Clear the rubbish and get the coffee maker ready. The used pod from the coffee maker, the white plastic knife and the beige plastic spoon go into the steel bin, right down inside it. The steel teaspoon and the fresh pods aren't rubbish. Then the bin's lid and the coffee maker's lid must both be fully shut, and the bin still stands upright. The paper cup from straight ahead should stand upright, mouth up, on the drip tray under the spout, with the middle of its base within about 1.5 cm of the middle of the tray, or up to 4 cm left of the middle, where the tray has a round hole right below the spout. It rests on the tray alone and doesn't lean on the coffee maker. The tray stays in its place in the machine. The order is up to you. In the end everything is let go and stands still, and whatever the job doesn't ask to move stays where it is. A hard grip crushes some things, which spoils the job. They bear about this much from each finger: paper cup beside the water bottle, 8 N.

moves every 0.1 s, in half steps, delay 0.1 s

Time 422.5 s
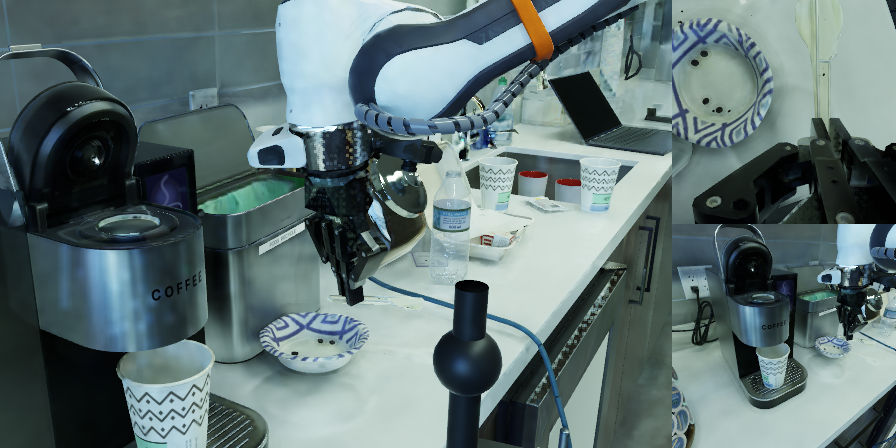C518 R502582445508599511551506414009e611487414

R481344535476566568491
R471364560484568571491
R464376578487568573491
R459382589491568574491
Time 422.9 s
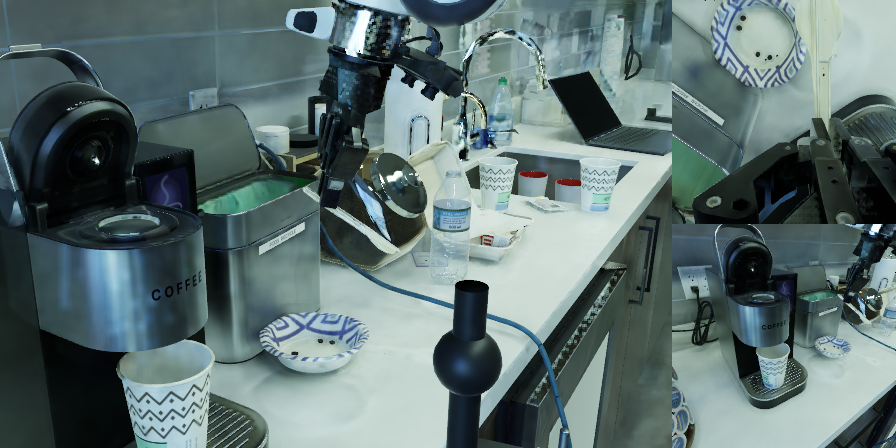C518 R494557454473596505517509402009e624480413

R456384592492568572491
R449396594494562567491
R442410595494558562491
R431436595497550550491
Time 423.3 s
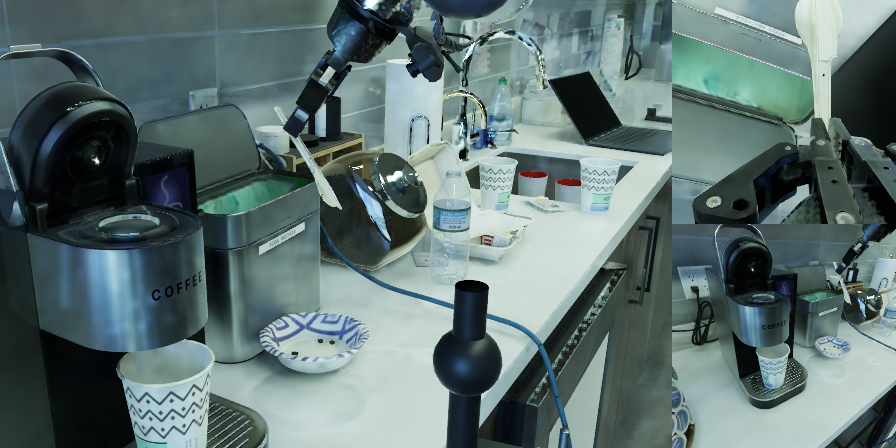C518 R483539471442579518480508402009e628478414

R418460600499544540491
R409480595501534529491
R402490587502528522491
R414494566502520516491
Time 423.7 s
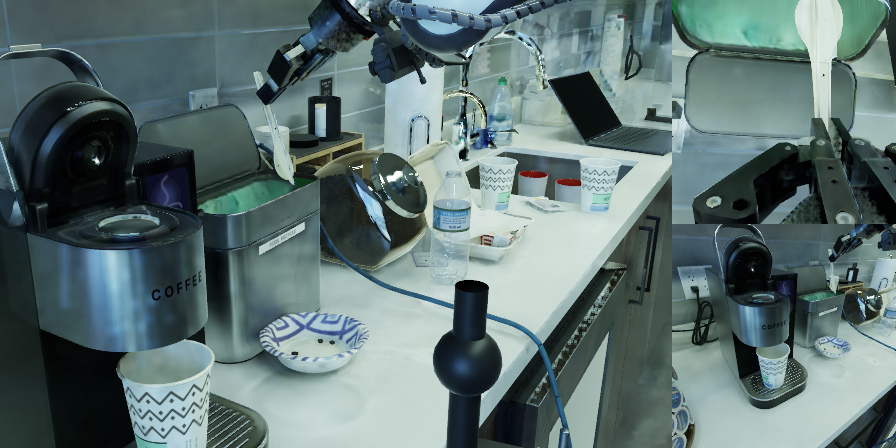C518 R474533486432566532458501409009e622482417

R428494550502514512491
R451490530501508507491
R472486516502504505491
R485482509
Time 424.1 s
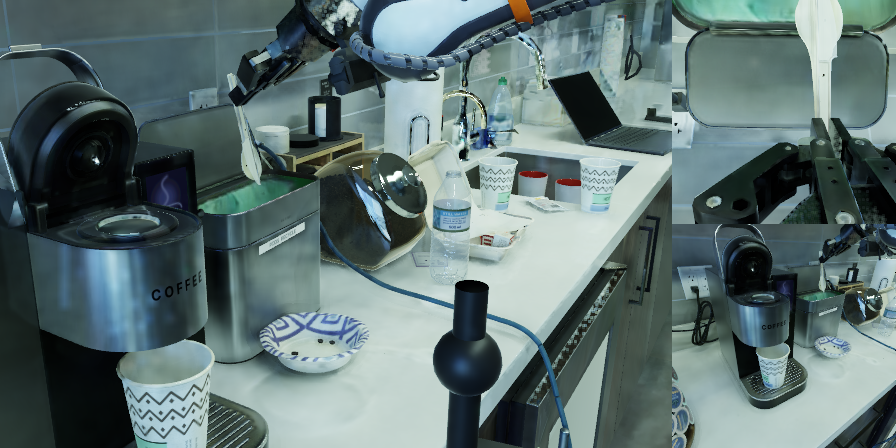C518 R464534493431563537452499412009e613488421

R494484504
R497486503
R497488501
R497492501
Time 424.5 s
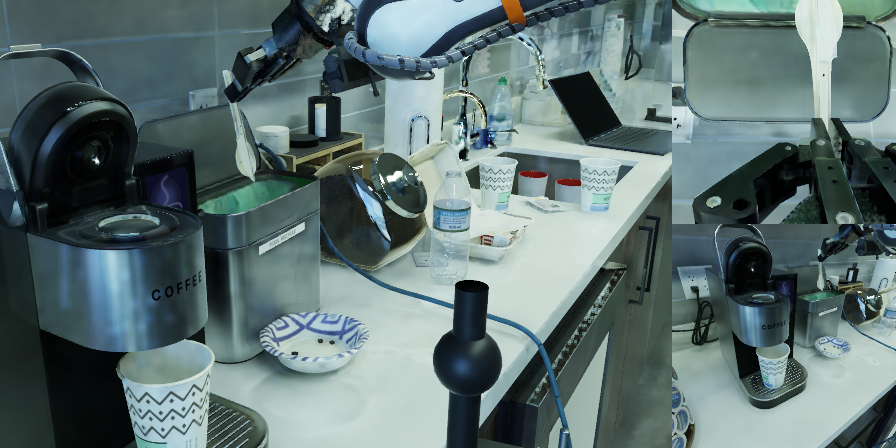C518 R463533494431562537452499412009e612489422

R500496500
hold
hold
hold
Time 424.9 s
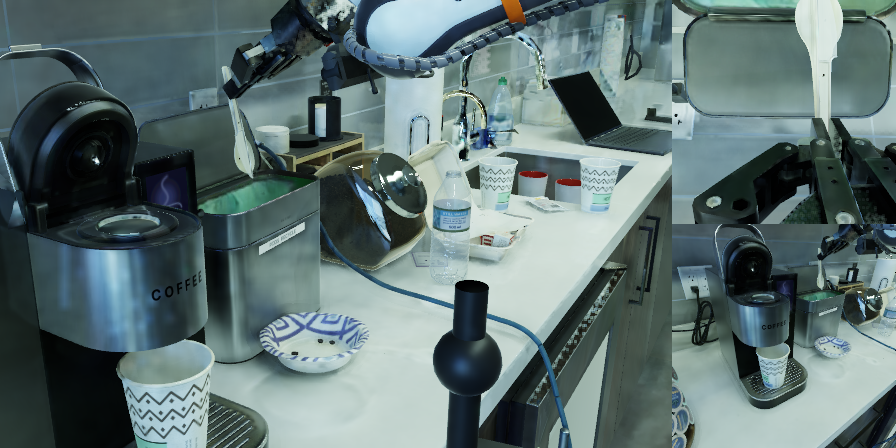C518 R463532494431561538451499413009e611489421

R494524504496500490491
R485546509491500481491
R478578512484500472491
R468598515481500468491
R466620514479498467491
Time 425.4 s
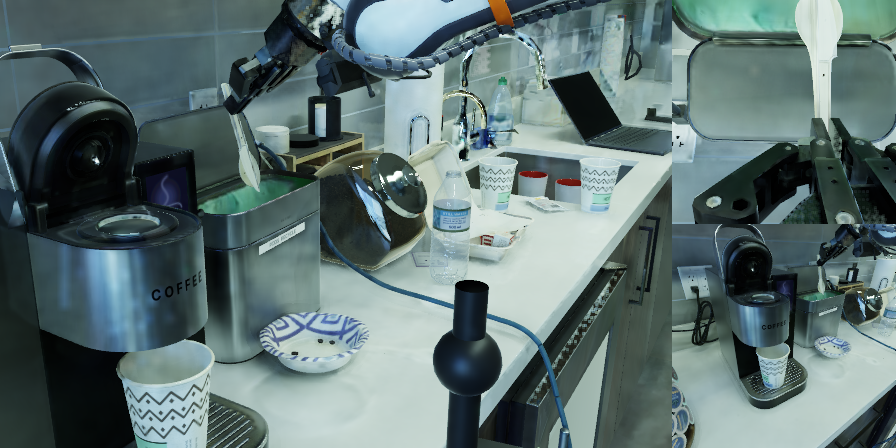C518 R463539495438569537450501413009e608492423

R465634512477496467491
R469638507478496474491
R474632505479494478491
R481618503483494484491
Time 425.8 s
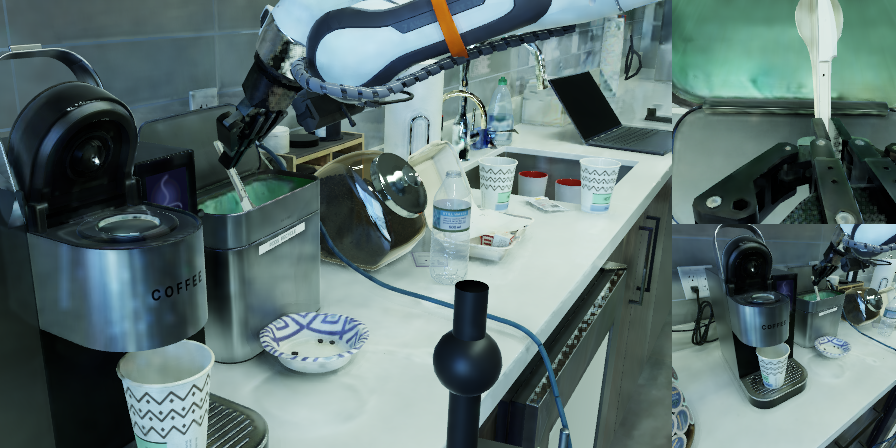C518 R460560497452582531449503414009e599502427

R487602501484494487491
R490586498485494489491
R492574494486492492491
R494560493487492495491
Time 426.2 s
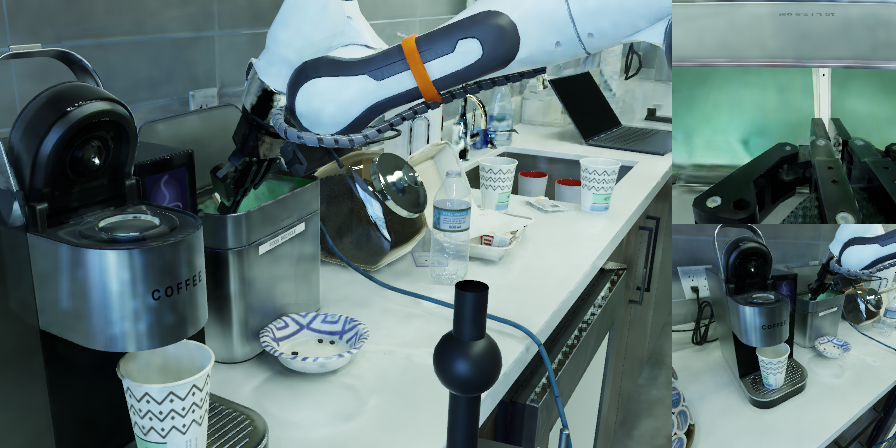C518 R458577498459587528448503414009e593511429

R494550493486494497491
R496540494488494497491
R496534494488494497491
R497520492489494500491
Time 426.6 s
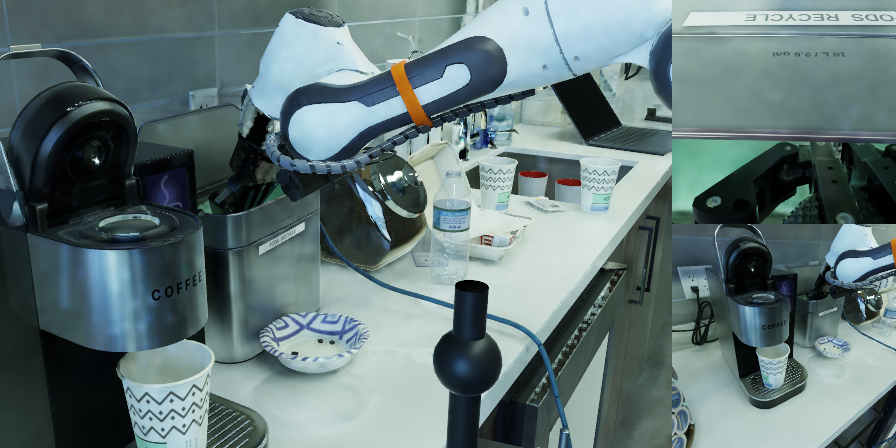C518 R458585498461588527449504414009e591516431

R499510493489494500491
R499500493489494500521
R499496493489494500521
R499498491489494500521
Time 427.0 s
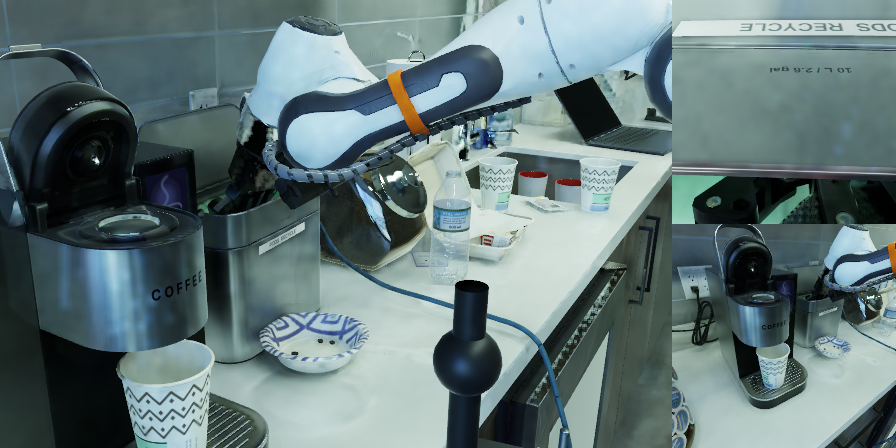C518 R458587498462588527449504414013e590518431

R499500491489494500512
R500500494493494501500
R501500498496496500500
hold
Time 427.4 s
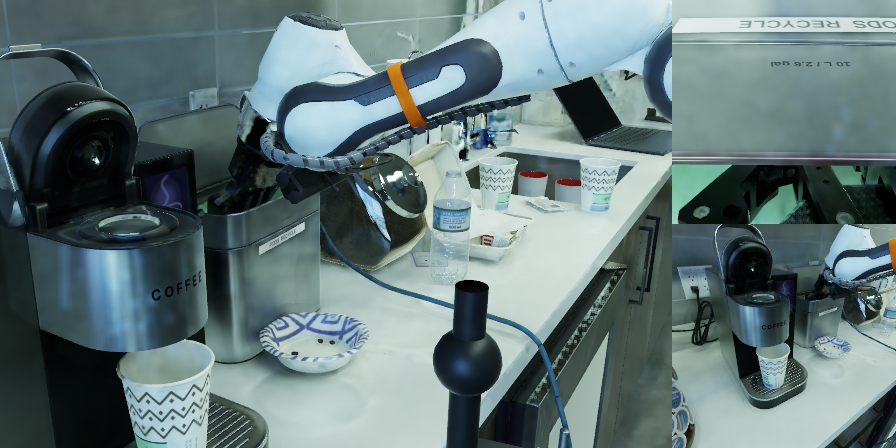C518 R458587497461589523450500413029e590518432

hold
R500500496
hold
hold
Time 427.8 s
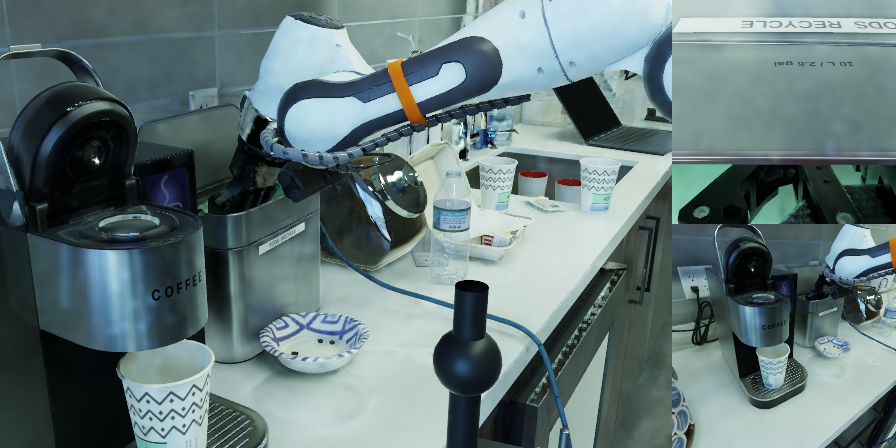C518 R458587497461589522451499413029e591518432

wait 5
R503476499501500503500
R505450498
R510412496505500509500
R516380493508500512500
R527354492511498520500
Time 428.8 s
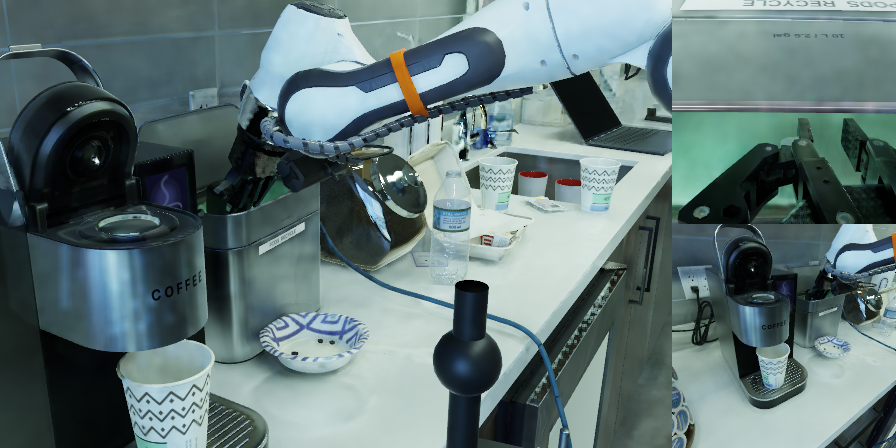C518 R457581497458588523451499413029e592515432

R540344493515496526500
R546342497520496534500
R552344504524496542500
R539358516528496548479
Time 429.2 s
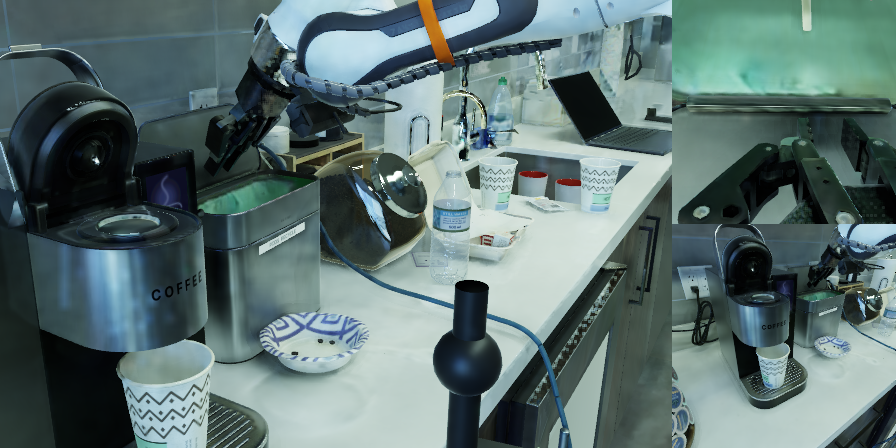C518 R456556498445578529452499412029e598504429

R526372521530498553479
R503406525528498548473
R484434528524498542482
R460468533518498531491
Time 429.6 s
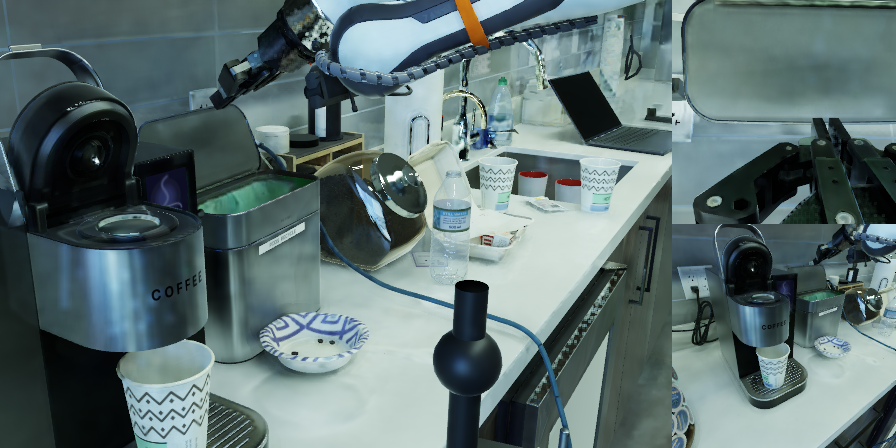C518 R456536503426556539453499412004e604497428

R438490541514498525500
R425504545510498517500
R418510546508498516500
R422512542507498514500
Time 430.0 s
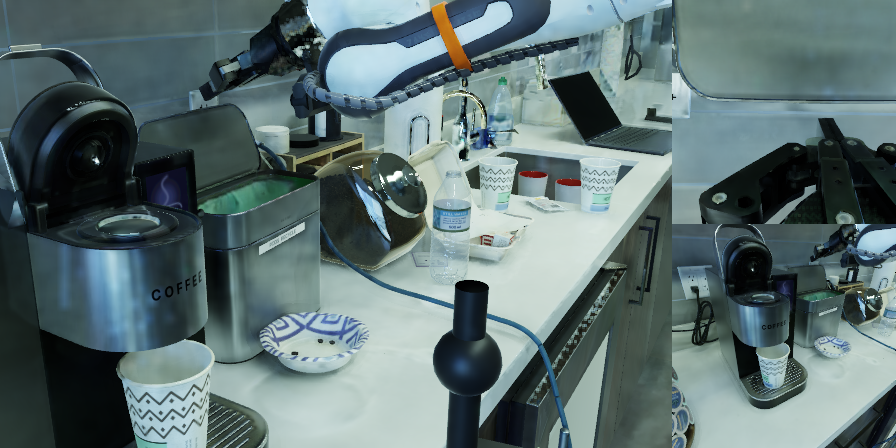C518 R450535508422547541453499412000e600503431

R430516538506498511500
R441514534505498509500
R448512531504498506500
R462504523
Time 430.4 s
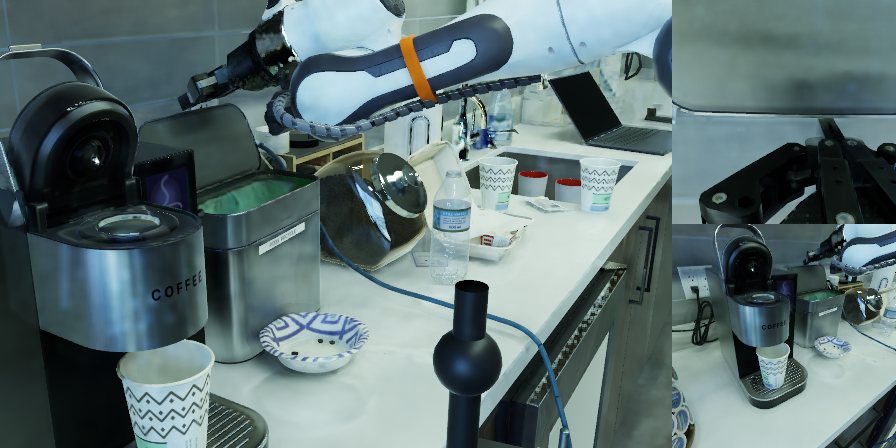C518 R442539512420543542454500411000e593515434

R476496516
R485492511
R491490507
R492490503
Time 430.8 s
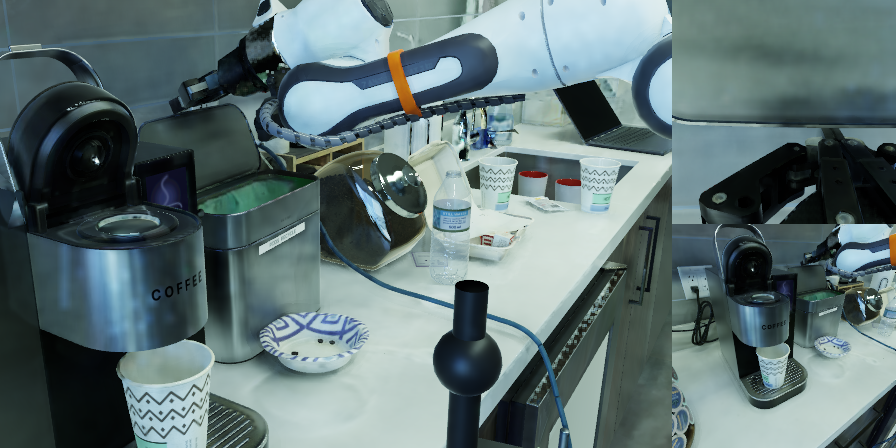C518 R439540514420542542453500411000e590522436

R495492502
R495496502
R497500501
hold
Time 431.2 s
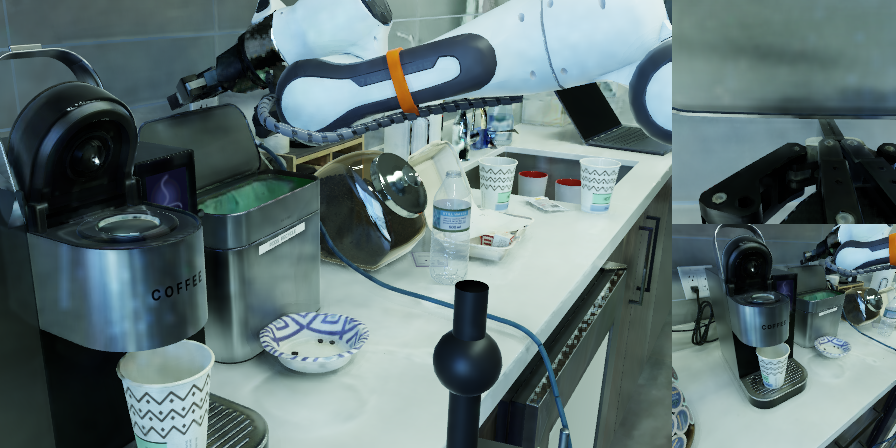C518 R438539515419541542454500411000e590524436

hold
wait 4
R509508495499500497500
R515516491
R530518484495500491500
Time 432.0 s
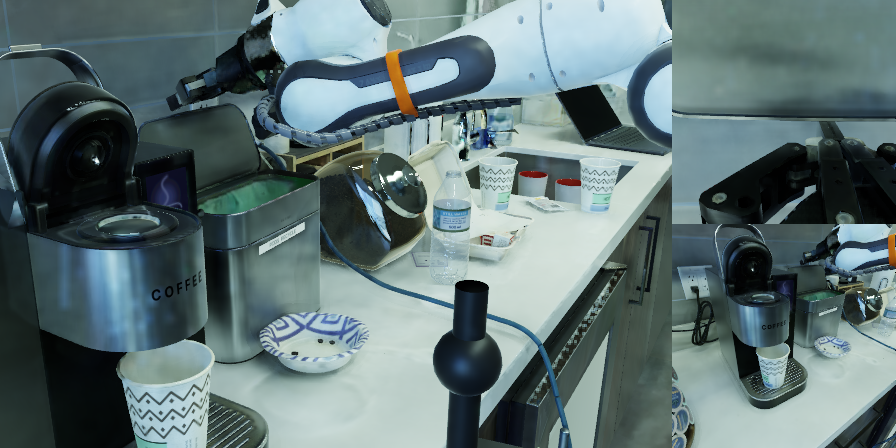C518 R438539515419541542454500411000e590524437

R545516475493502486500
R567504463491502481500
R589494452486502475500
R613504440482502465500
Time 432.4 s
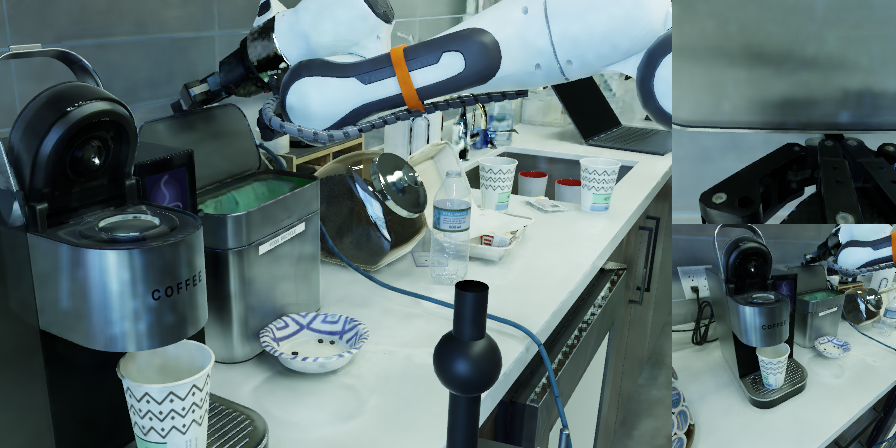C518 R440541513420545541455500411000e592519435

R634516432476502458500
R644538427476502458500
R650558425479502461500
R632566437482504471500
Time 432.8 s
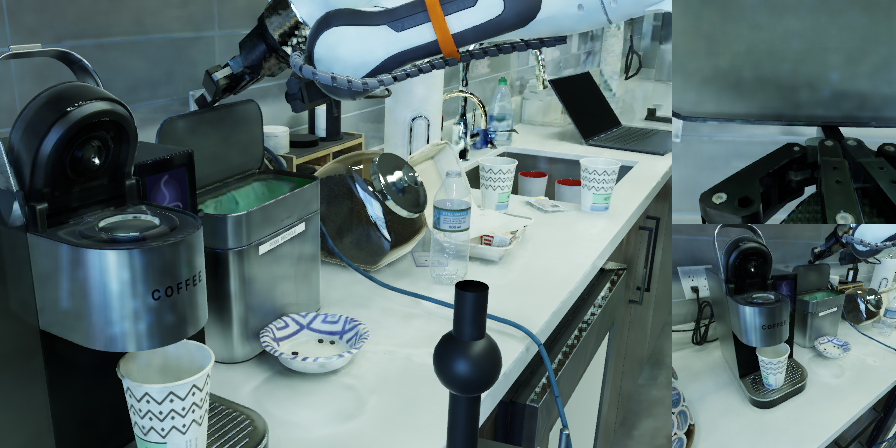C518 R452539506428560536455500411000e600503431

R613566447487504479500
R586548464490504487500
R566530477492504493500
R548514487495504496500
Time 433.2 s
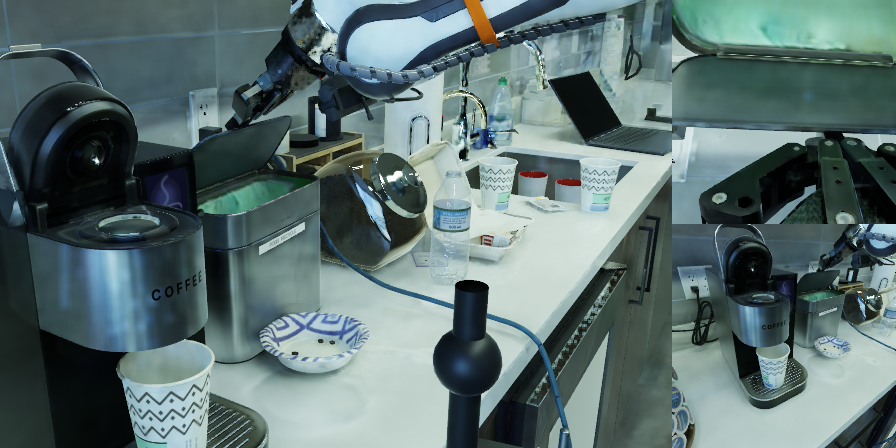C518 R461546500434568533456501410000e607495427

R540508493496504498500
R535506495496504498500
R534504497496504498500
R529506497496504498500
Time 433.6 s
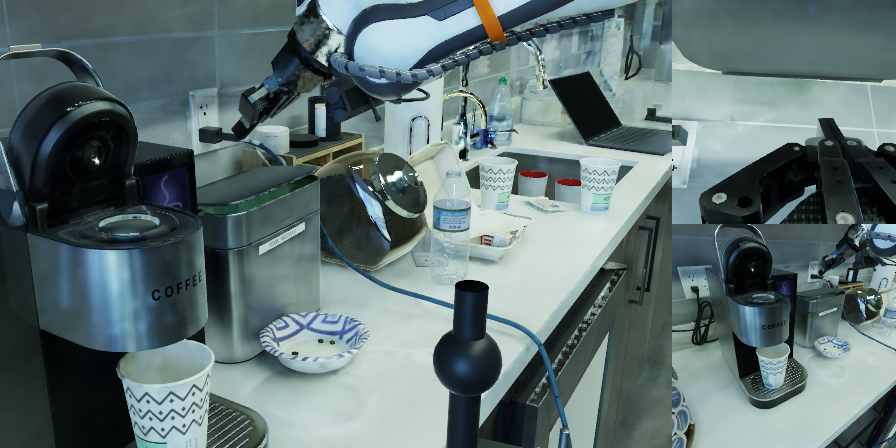C518 R464547499436569533455501410000e609493426

R524514495
R516518493
R507518494
R499512497
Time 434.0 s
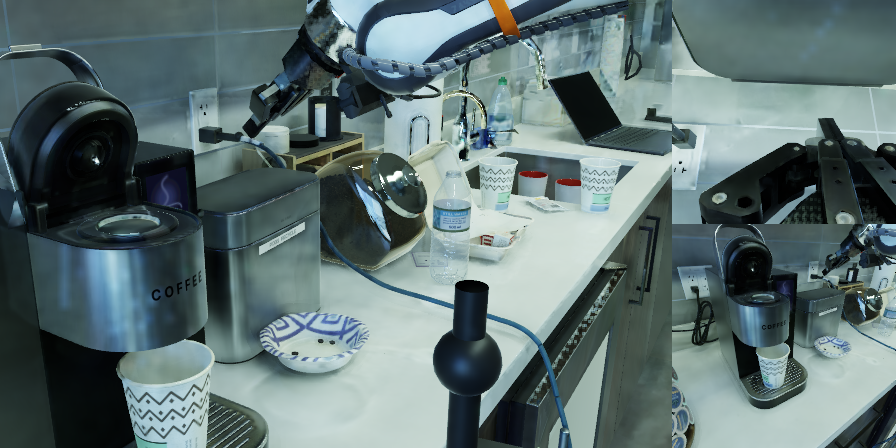C518 R468547498437570533454500411000e611490425

R496504500
R493500501
R493498501
R493498501
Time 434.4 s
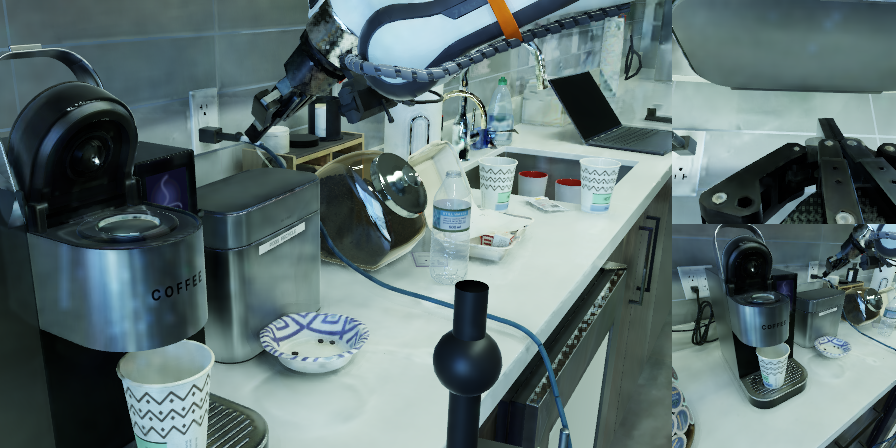C518 R468548498437570533454500411000e612490425

R495498502
R495498502
R495498502
R495498502
R495498502
R495498502
R495498502
R495500502
R495502502
R495504502
R497504501
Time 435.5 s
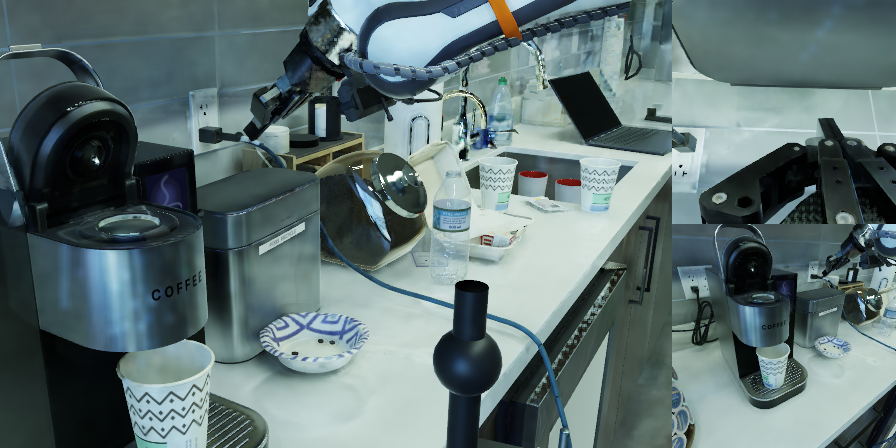C518 R468547498436570533454500411000e611490425

R497504501
hold
hold
hold
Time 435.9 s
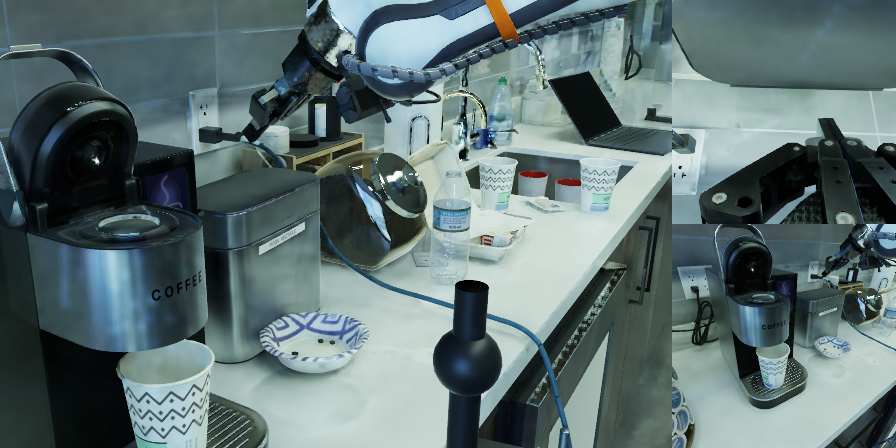C518 R468548498436570533454500411000e611491426

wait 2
R500486478500498500500
R500474457500494500500
R502448416500490500500
R507426384499484497500
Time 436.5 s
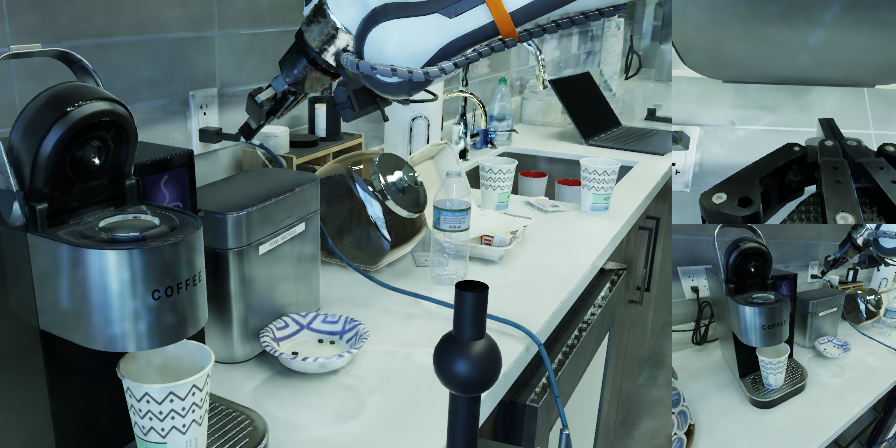C518 R466546495435569532455499411000e611490425

R514410355500482496500
R525404339499480493500
R529408335499480493500
R529416335499482491500
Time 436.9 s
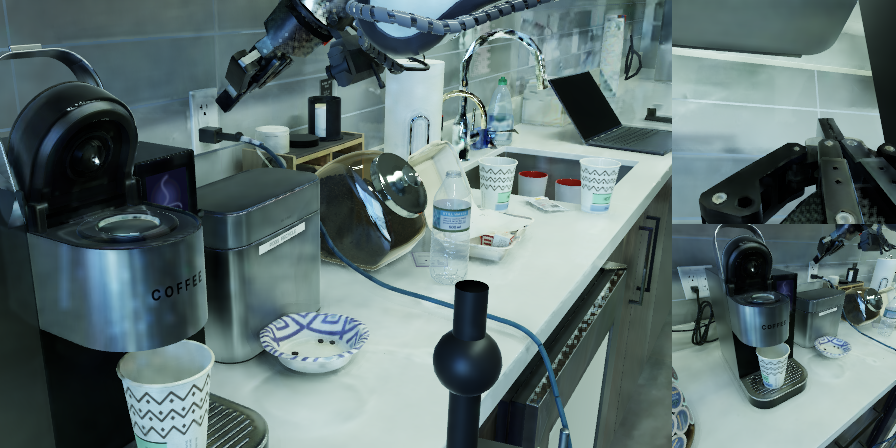C518 R462532475432569525464498407000e615486419

R521430338501484492500
R510438338500488494500
R496448341502494494500
R484452344504496495500
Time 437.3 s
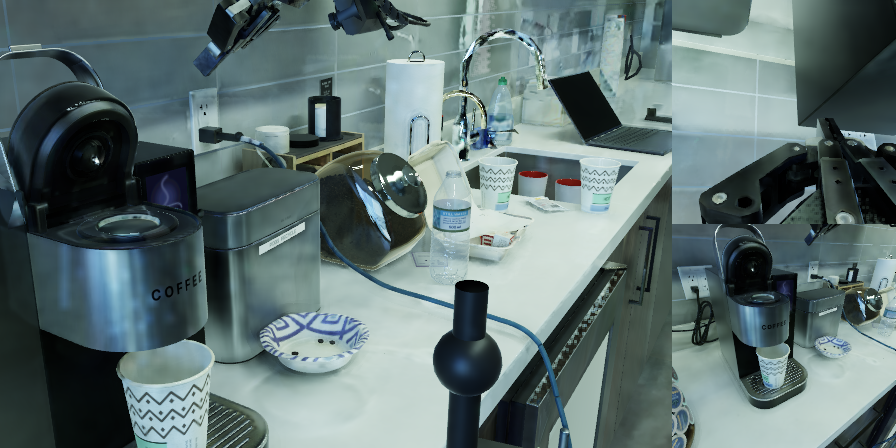C518 R461519448430570517474497404000e620482412

R469454349504500495500
R459454351504502495500
R447464370503504497500
R436476387
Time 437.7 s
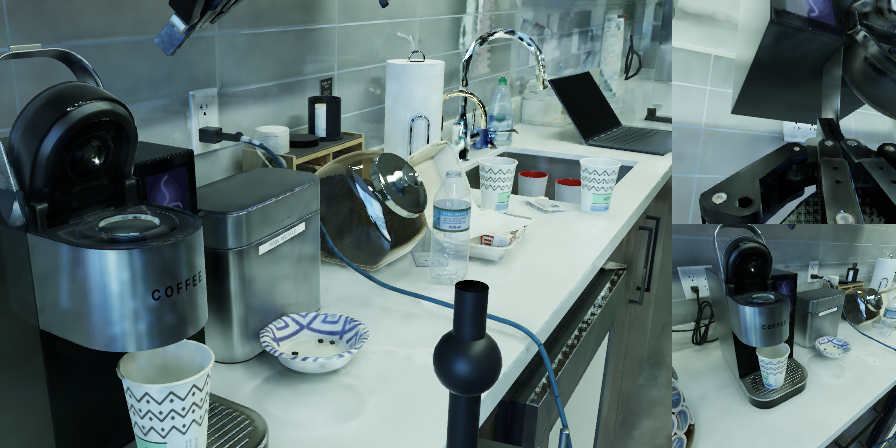C518 R456511422431571515477498403000e618482407

R426496416505504498500
R417510438505504498500
R425516463504504500500
R435514480504506500500
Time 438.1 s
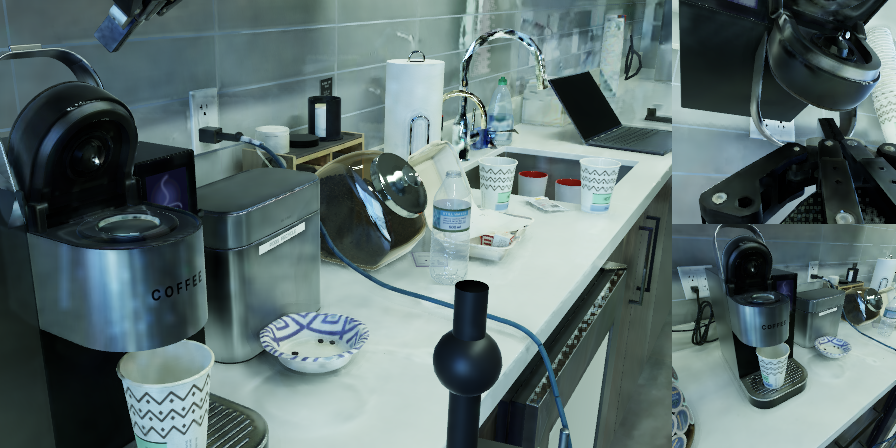C518 R448510405432572514477498403000e610487403

R456506497504506502500
R474496506506506502500
R488492513506506500500
R497490514506506500500
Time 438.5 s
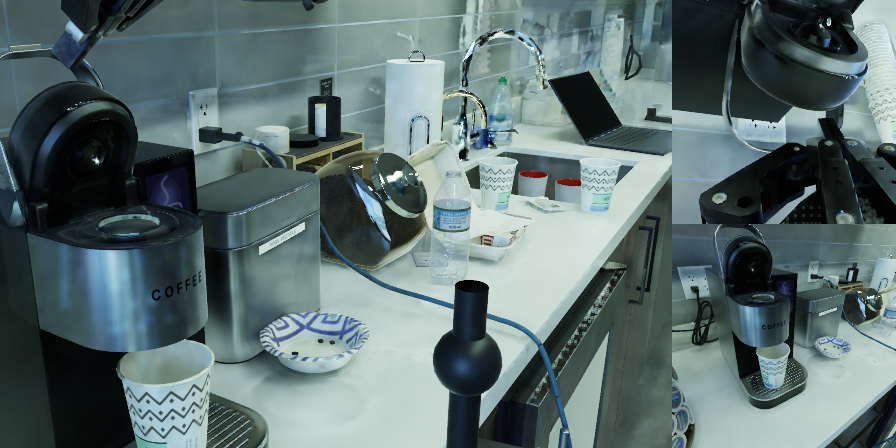C518 R441513402431571514477497403000e602492402

R500492511506504500500
R500496511506504500500
R501498507504504500500
R500500504
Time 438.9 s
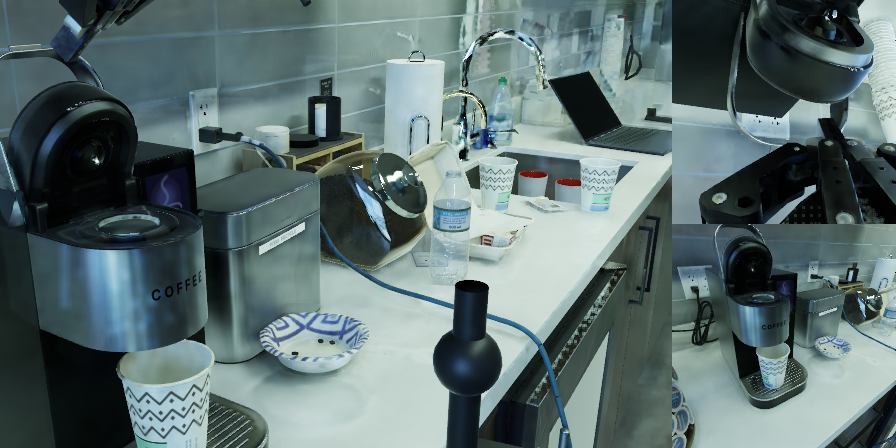C518 R441512403431571516476499403000e602493402

hold
hold
hold
hold
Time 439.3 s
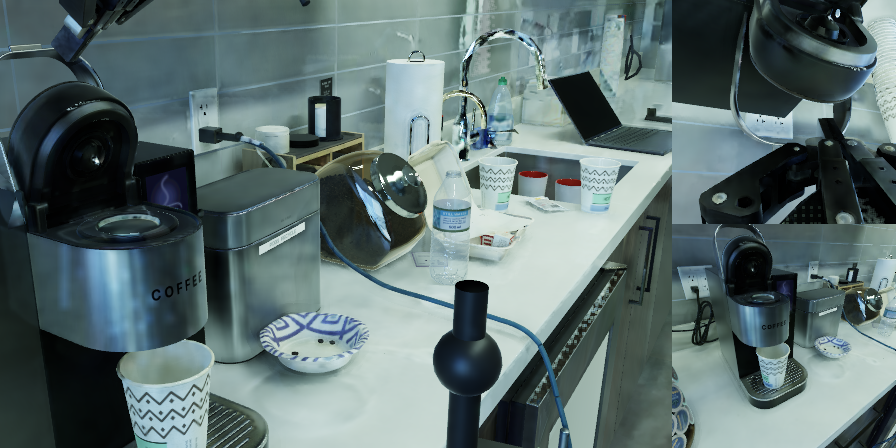C518 R441512404432571517475499403000e601494402

R487516510
R475530518
R466542525
R461548527
R463546522
R469542518
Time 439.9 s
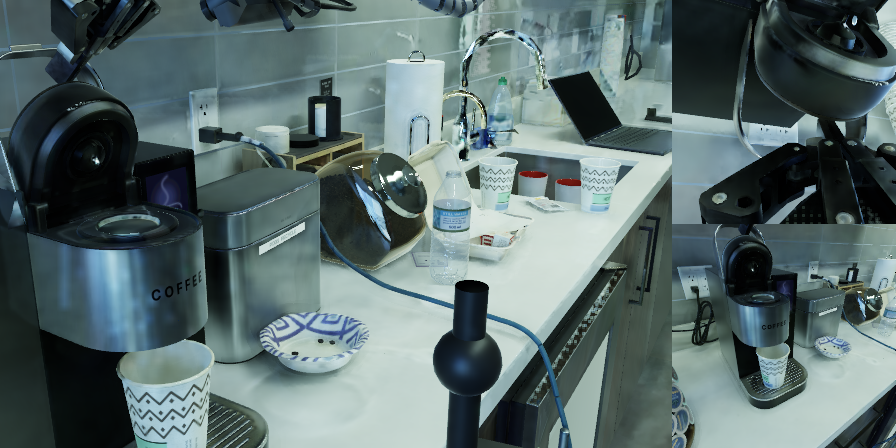C518 R438518406433572518473500404000e598497402

R490544504
R506544492
R531540476503496510500
R556542464503494514500
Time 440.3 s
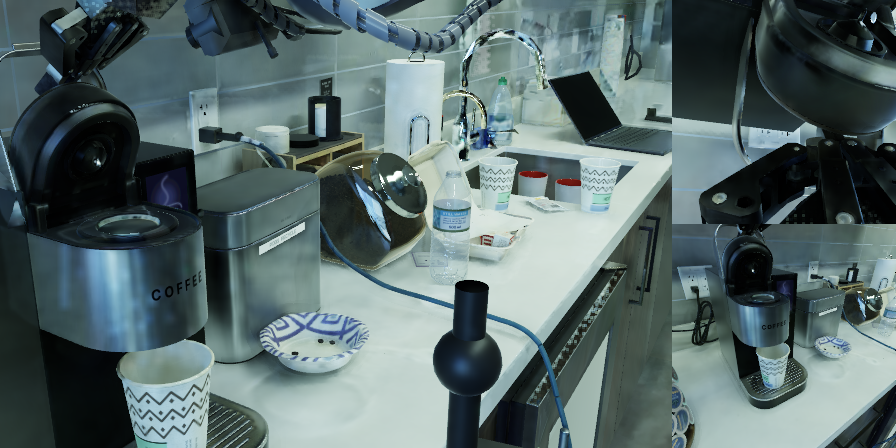C518 R434522408431570519474500403000e597498403

R584540452504492521500
R609538445505492526500
R625544443505490526500
R636550443502488522500
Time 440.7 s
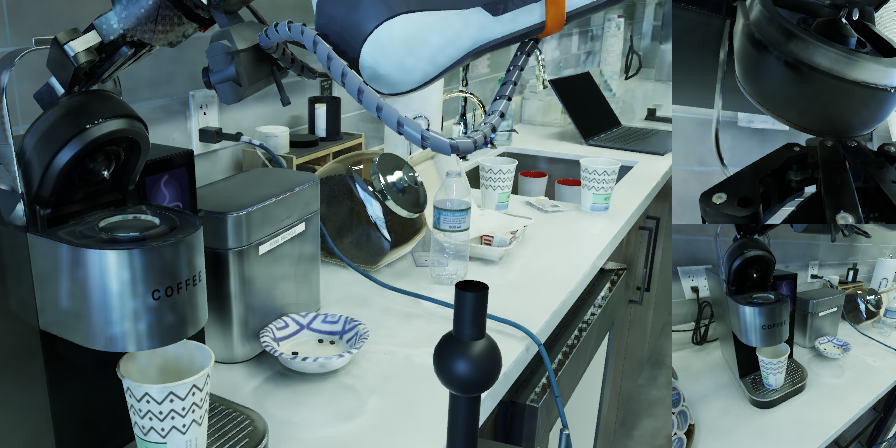C518 R437523402420557520476501403000e604492402

R631560450498488514500
R621562459494490508500
R606556468493494501500
R594550471492496499500
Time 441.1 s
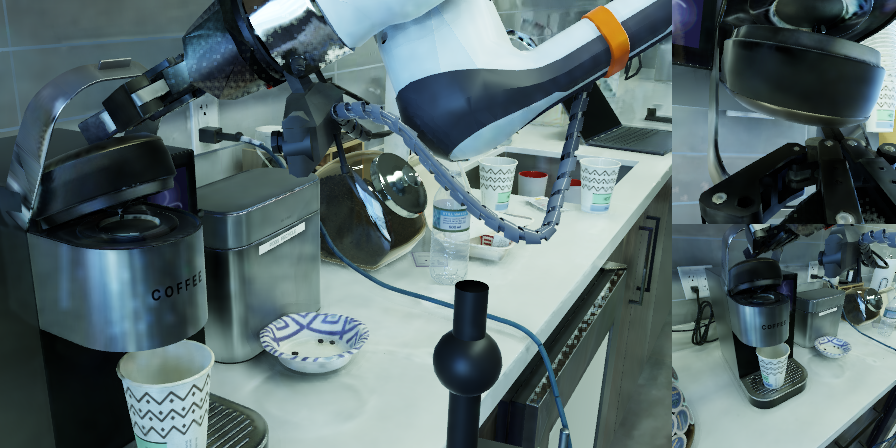C518 R449528395414547519480503402000e613484399

R592526466492496493500
R597504460492496488500
R603474456492496484500
R608452453491498479500
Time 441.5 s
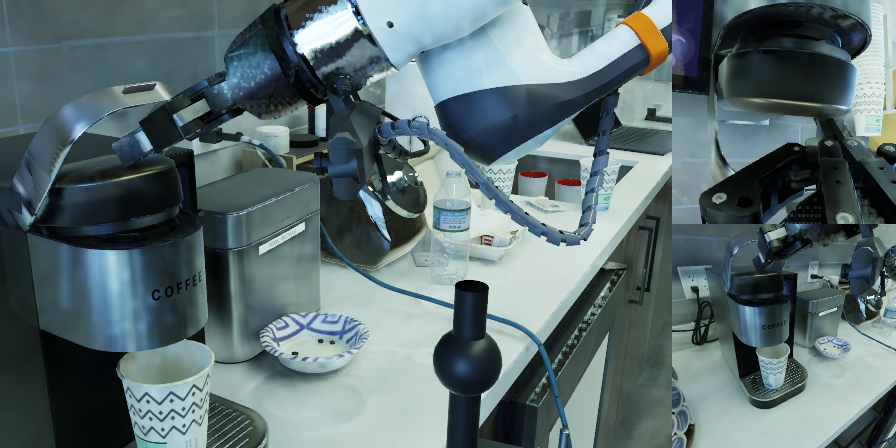C518 R456530390414548517481501402000e620481398

R592426466493498475500
R574412478495500474500
R538418503496498477500
R503426519498498480500
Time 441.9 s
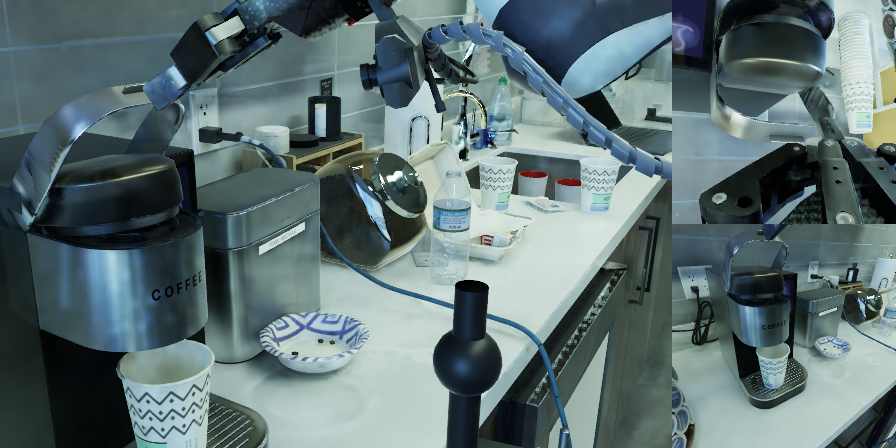C518 R464517386419556517479499402000e628477398

R460446540497498481500
R427464552498498484500
R414482551496496488500
R409496547497496490500
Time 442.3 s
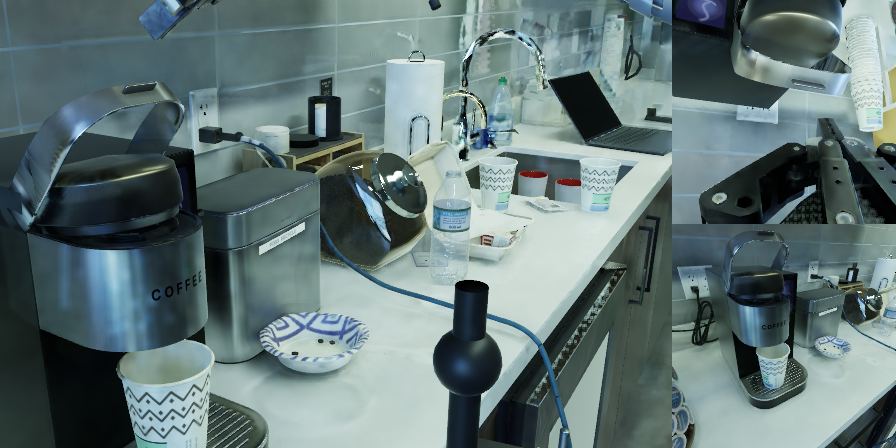C518 R461506391425563518477500403000e626478398

R429524531497496492500
R449544518497494492500
R476562501497494492500
R496570494497494492500
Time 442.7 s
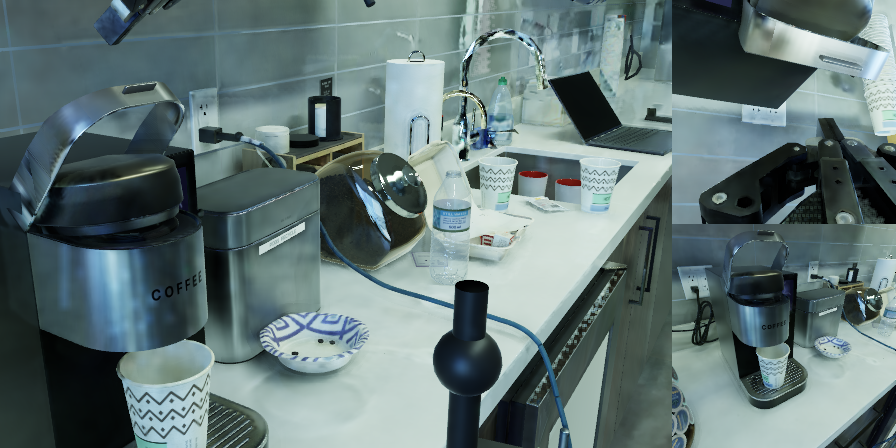C518 R452509397427566519476501403000e616483398

R524570478495494491500
R551572465493494491500
R567578458493496491500
R578584456491496490500
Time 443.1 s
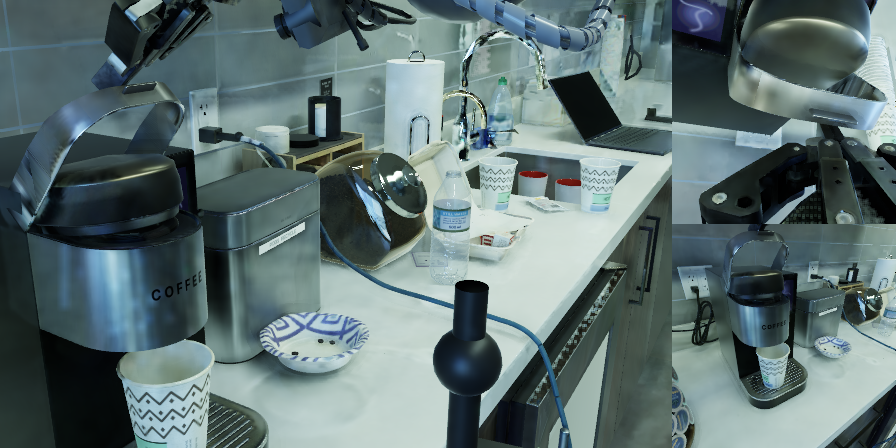C518 R452519394430570518477502403000e614484397

R578586463494496489500
R576588468494498489500
R565582479496498490500
R554576483495498491500
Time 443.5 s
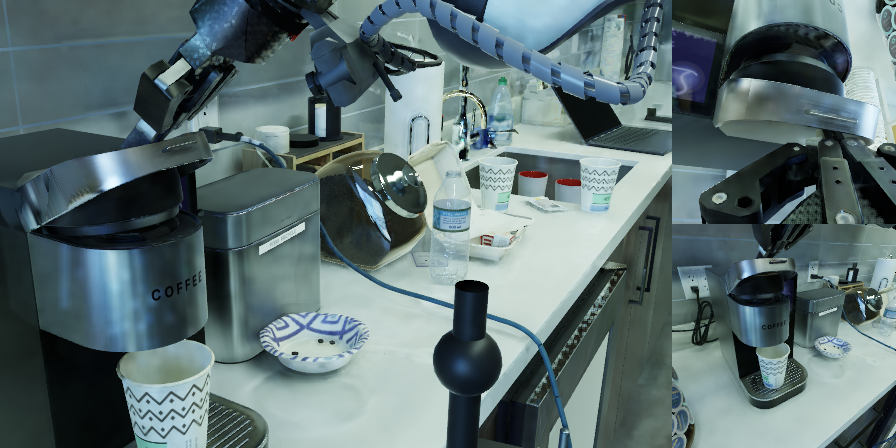C518 R459532389435575516477501403000e617482397

R545558490495498496500
R539546494
R500500500500500500500
R500500500
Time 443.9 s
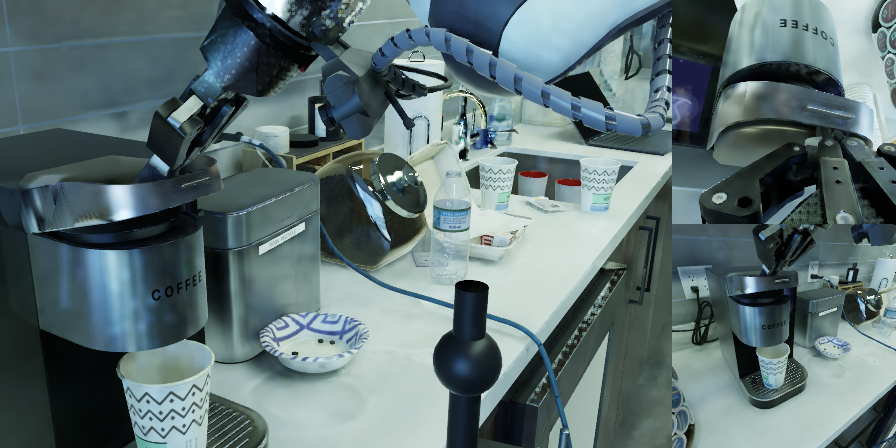C518 R461537387437576516477501403000e618482396

hold
hold
R504504502
R504506502
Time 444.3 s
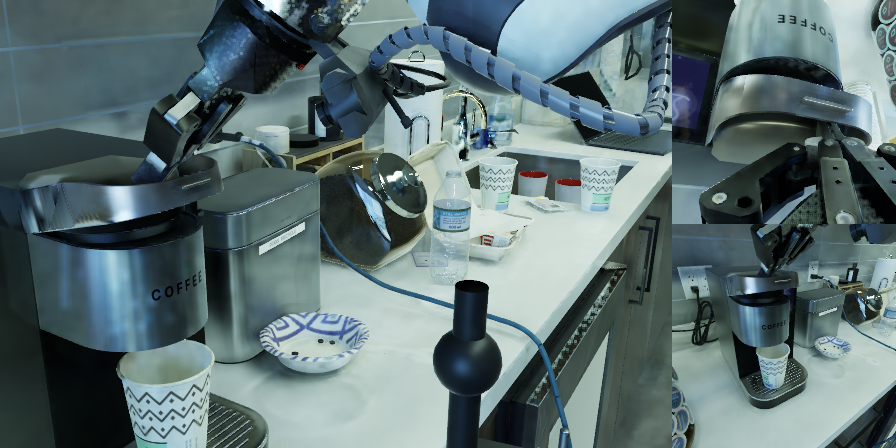C518 R460536387437576516477501403000e617482396

R504504502
R504504502
R504502502
R504502502
R516496504
R527490509497498501500
R532496507
R538504507496498498500
R536518502
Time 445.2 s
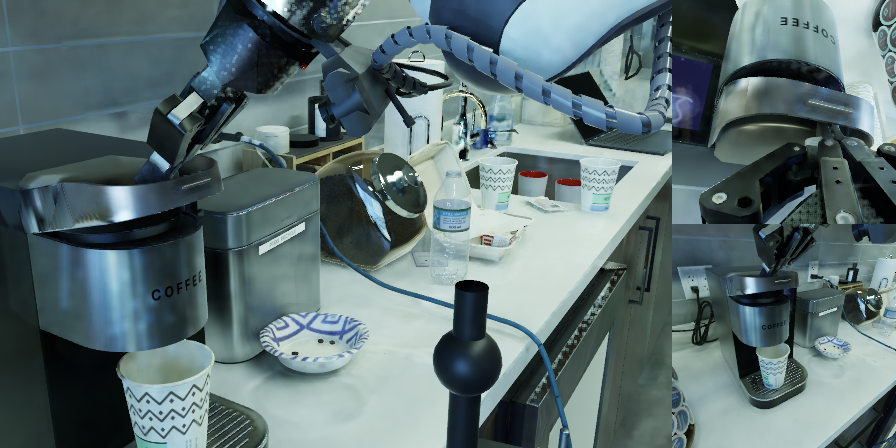C518 R461536387437576516477501403000e618482396

R532528500
R527532498
R523532496
R520528498
